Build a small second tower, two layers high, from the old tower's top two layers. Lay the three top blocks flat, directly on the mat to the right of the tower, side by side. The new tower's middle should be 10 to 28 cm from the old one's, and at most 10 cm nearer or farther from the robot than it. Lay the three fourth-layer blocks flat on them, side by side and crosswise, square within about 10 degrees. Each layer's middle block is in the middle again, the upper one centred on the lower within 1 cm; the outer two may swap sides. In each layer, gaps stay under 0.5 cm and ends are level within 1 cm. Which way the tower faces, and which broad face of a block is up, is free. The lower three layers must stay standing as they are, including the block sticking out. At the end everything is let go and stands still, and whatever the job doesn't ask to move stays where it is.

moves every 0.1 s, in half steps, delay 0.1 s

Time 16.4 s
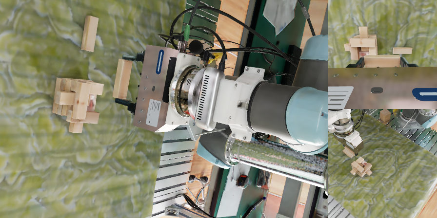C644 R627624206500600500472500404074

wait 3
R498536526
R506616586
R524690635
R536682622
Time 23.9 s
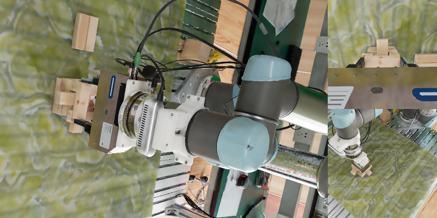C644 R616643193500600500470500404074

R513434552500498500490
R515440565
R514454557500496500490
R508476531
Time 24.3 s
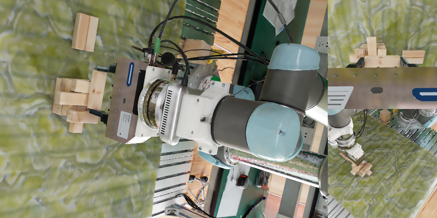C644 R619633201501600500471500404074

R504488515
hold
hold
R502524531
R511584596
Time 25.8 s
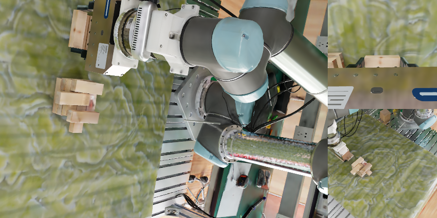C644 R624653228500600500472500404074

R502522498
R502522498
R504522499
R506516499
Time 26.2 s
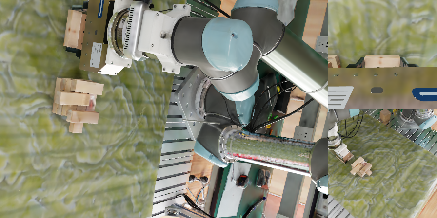C644 R624658228500600500472500404074

R506508499
R504504499
R502500500500500500517
R502500500500500500517
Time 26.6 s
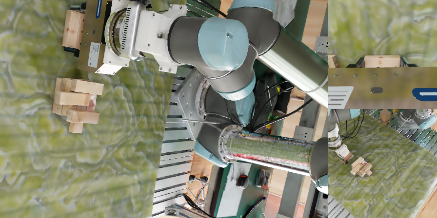C644 R625659227500600500472500404076

R502498500500500500513
R500496500
R500494500
R500492500
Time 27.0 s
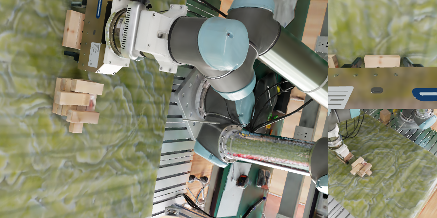C644 R625659227501600500472500404090

R498488502
R498486502
R498484500
R498482498
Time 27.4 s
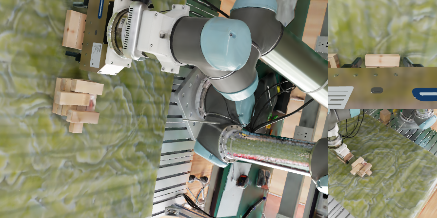C644 R625658227501600500472500404090

R499480496500484502500
R497478494500468502500
R498478488500454500500
R498480484500454500500
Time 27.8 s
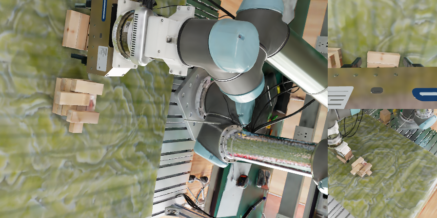C644 R625655226500600500484500401090

R497478477500452500500
R497478477500454500500
R498480471500454500500
R496478473502454500500
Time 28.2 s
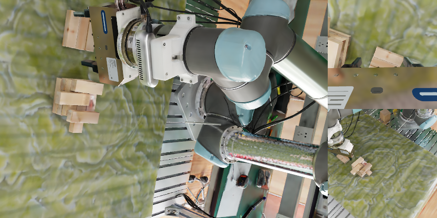C644 R625651223501600499513499401090

R498478471502454502500
R500480470500454500500
R500480472500454500500
R498480467500452500500
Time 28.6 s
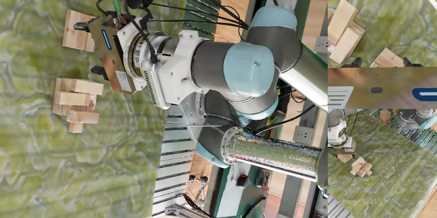C644 R625648218500600500540500409090

R496478471500454500500
R498478471500454500500
R498482473500454500500
R497482475500452500500
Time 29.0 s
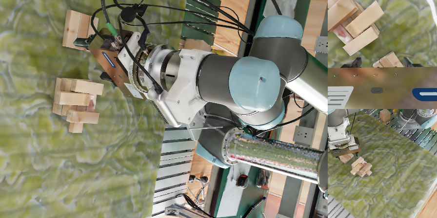C644 R625645213500600500565500424090

R497486477500454500500
R499488480500454500500
R498488484500454502500
R498490484500454500500
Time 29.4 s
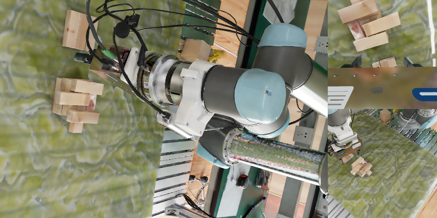C644 R625642209500600500584500446090

R498492484500460500500
R498492488500466500500
R501492496500482500500
R501496496500492500500
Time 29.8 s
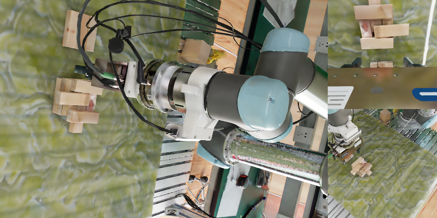C644 R625641207500600500594500467090

R498496498
hold
hold
hold
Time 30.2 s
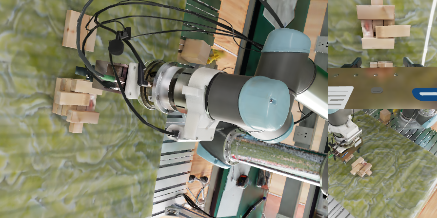C644 R625641207500600500595500469090

R498500488
R497500475
R498502471
R500506472
R500510472
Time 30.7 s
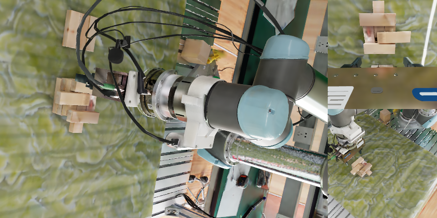C644 R624641203500600500595500469090

R500510474
R498518482
R500526488
R499528492
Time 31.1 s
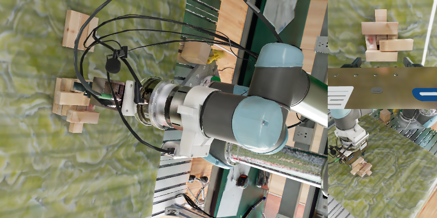C644 R624643199500600500595500469090

R501526496
R500524500
R502518500
R500510500
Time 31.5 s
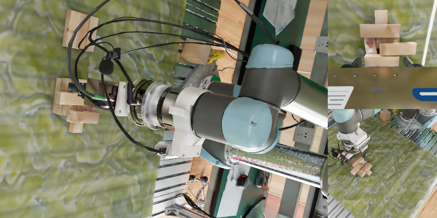C644 R624647198500600500595500469090

R500504500500500498473
R500502500500500498473
R500502502500500498483
R502502502500500500489
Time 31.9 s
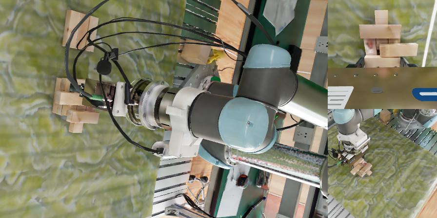C644 R624648198500600500595500469074

R500502502500500500489
R502502502500500500489
R502488500
R502476502
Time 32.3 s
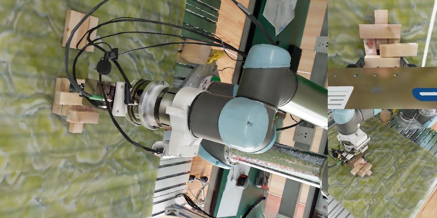C644 R624648198500600500595500469074

R504454517500498500490
R508442533502496500490
R510446544500494500490
R512460544
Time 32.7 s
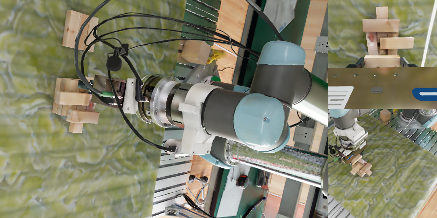C644 R625641201501600500596499470074

R506480529
R503490510
R498496498
R498496498
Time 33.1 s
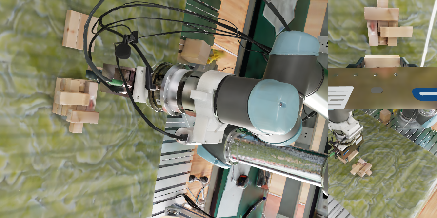C644 R627637206501600500596499472074

R498496498
R498496498
R498496498
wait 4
R509526554
R536572652
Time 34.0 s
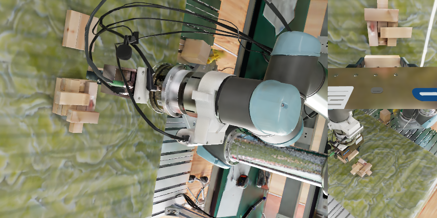C644 R626637206500600500596499472074

R554594693
R545566629
R517524539
R502506500
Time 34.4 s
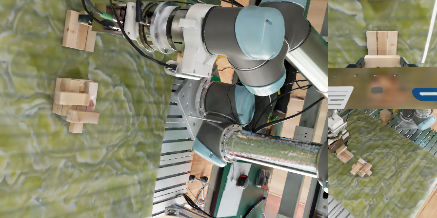C644 R633648231500600500596500472074

R502506500
R502506500
R502504500
hold
hold
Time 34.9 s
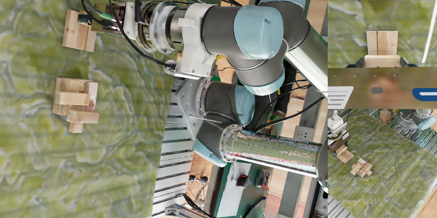C644 R633649231500600500596499472074

hold
R500512500
R500524500
R500524500
R500520500
R500520500
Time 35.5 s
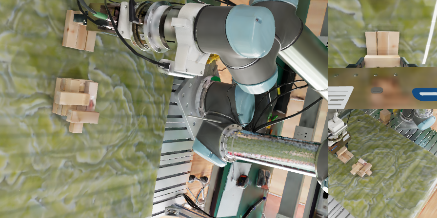C644 R633652231500600499596499472074

R500520500
R500514500
R500506500
hold
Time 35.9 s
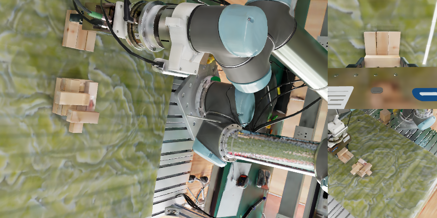C644 R633655231500600499596499472074

R500502500502498500517
R500502500500498500517
R500498500500500500513
R500494500
